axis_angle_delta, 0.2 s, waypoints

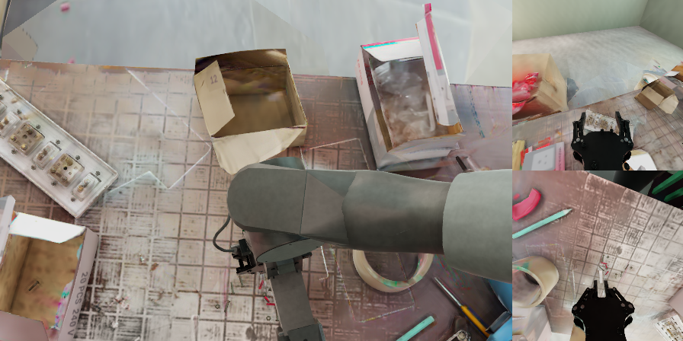R 331 -25 25, 1 0 -100, -30 95 0, 15. L 471 333 212, 80 -23 -56, -26 -96 2, 70. Camera 149 -22 949, 31 3 -95, 9 -100 0

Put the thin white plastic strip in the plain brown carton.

right position: -0.1 0.0 -0.3; rotation: 0.59 0.29 0.75 0.1; gripper: 1.5
